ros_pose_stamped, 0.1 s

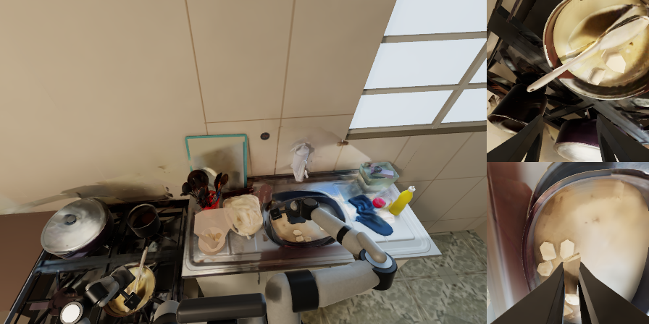R 421 -291 260, 8 6 -99, 99 8 9, 11. L 232 414 238, 42 8 -90, -65 72 -24, 47. Camera -129 -46 1221, 70 -4 -71, -8 -100 -2
right_pose: {position: {x: 0.4211, y: -0.2915, z: 0.2600}, orientation: {x: 0.675, y: 0.736, z: 0.050, w: 0.010}}
right_gripper: {position: 0.0105}
left_pose: {position: {x: 0.2324, y: 0.4144, z: 0.2385}, orientation: {x: -0.370, y: 0.903, z: -0.043, w: 0.214}}
left_gripper: {position: 0.0465}

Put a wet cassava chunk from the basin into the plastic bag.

right_pose: {position: {x: 0.4168, y: -0.2705, z: 0.2762}, orientation: {x: 0.609, y: 0.792, z: 0.047, w: 0.009}}
right_gripper: {position: 0.0000}
left_pose: {position: {x: 0.2381, y: 0.3956, z: 0.2614}, orientation: {x: -0.360, y: 0.901, z: -0.050, w: 0.235}}
left_gripper: {position: 0.0483}
